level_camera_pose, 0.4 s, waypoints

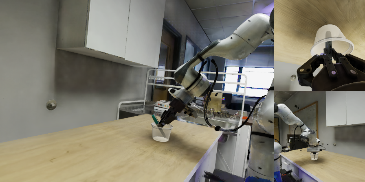R 144 217 878, -57 82 -7, 12 0 -99, 21. Camera 289, 0 5 100, 100 -10 0
R536554470443582493512500401021

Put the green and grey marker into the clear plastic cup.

R537555469443582494511500401000
